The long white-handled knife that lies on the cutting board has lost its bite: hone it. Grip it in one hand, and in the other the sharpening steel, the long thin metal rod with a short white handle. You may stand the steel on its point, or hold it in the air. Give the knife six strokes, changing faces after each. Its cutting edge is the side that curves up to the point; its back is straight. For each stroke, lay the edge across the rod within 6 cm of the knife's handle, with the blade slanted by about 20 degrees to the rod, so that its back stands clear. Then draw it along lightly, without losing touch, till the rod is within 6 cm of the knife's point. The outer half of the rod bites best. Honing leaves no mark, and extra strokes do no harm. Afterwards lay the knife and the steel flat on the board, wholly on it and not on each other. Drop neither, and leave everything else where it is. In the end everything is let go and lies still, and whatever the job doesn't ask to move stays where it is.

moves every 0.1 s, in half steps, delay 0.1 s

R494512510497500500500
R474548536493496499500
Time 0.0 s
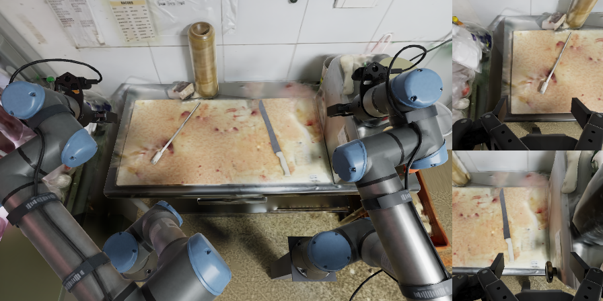C562 R589667370498588547600500503087 L398670369500589546600501499088

R446600570483492498500
R421656593476488497500
R407704596467486498500
R399740581464486495500
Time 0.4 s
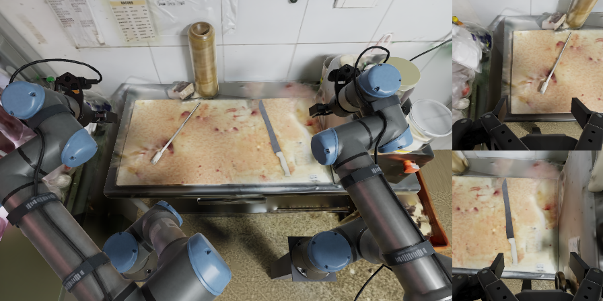C562 R579687382497593537600500508087 L398670369500589546600501499088

R403762555461486495500
R412764524463486494500
R430750497464488495500
R446716476470488495500
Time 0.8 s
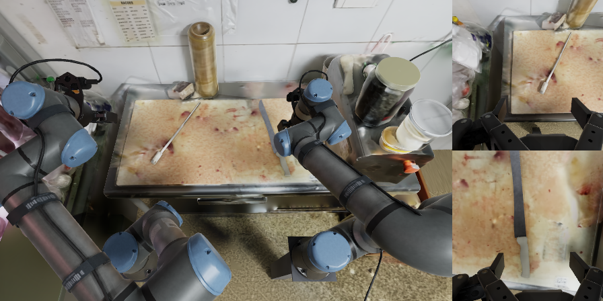C562 R563732391498599514599500517087 L398670369500589546600501499088

R466668469477492496500
R480606474484494497500
R492548488493498499500
R497512497
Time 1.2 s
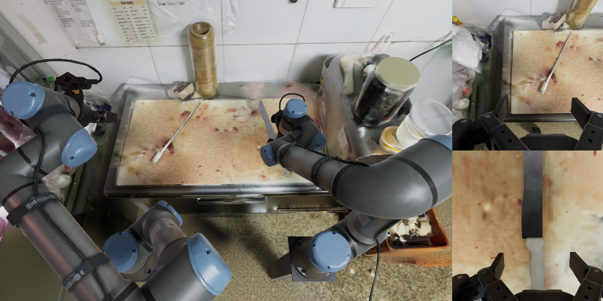C562 R557760387500600500598500522087 L398670369500589546600501499088

hold
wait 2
L499506504
L493522517500504500500
L485546538497508500500
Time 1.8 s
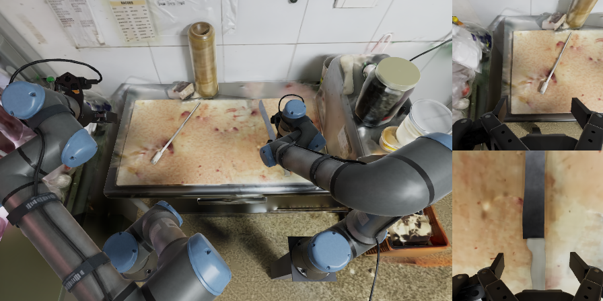C562 R557761387500600500598500522087 L397670370500589546600501499088

L481574555497512500500
L483598568497514500500
L487622574497518500500
L498642578494520500500
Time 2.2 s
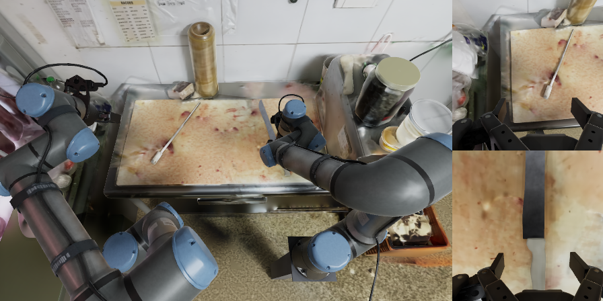C562 R557761387500600500598500522087 L394684379503589545600501492088

L512660574494522500500
L527670564494524500500
L541676550494524500500
L552676535494524500500
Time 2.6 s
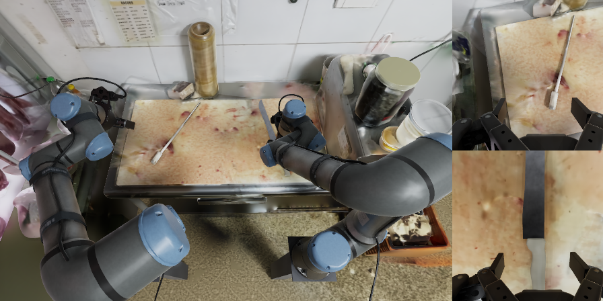C562 R557761387500600500598500522087 L397712392509591541598501478088

L561670519493522502500
L565656505496522502500
L569640492496520502500
L563620483497518500500
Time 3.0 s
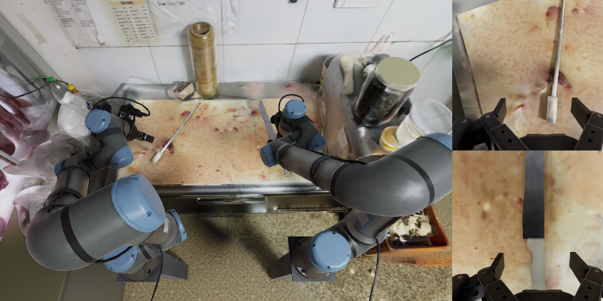C562 R557761387500600500598500522087 L407742395513592537594501465088

L555596480496516502500
L541570481497512500500
L526544486497508500500
L511520494
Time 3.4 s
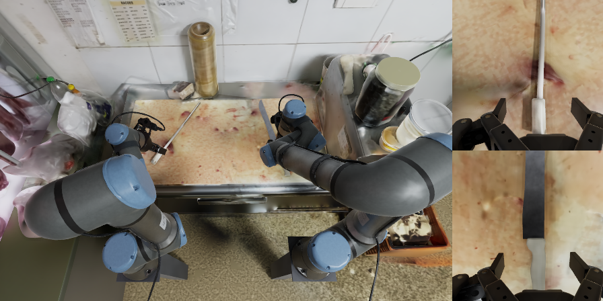C562 R557761387500600500598500522087 L417758392516593534590500456088

L504506498
hold
hold
hold
R501506499500500500483 L499508499500500500478
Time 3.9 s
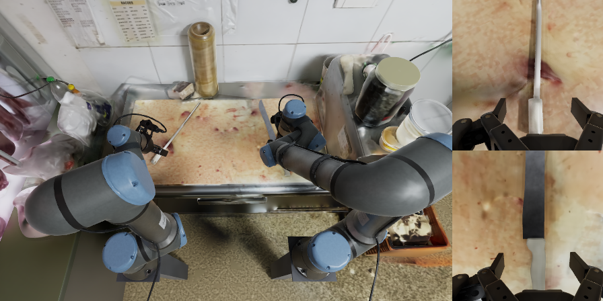C562 R557761387500600500598500522087 L417759392517593533589500455088

R500514497500500500483 L499514499500500500478
R501520496500500500483 L499518499500500500478
R501520496 L499514499500500500493
R501516496 L499514499
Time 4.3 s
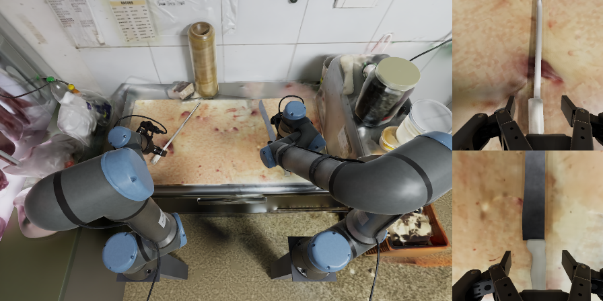C562 R557763387500600501598500522070 L417762391517593533589500455066

R501516496 L497512497
R502516494 L499512499
R501514496 L499510499
R501512496 L500510500
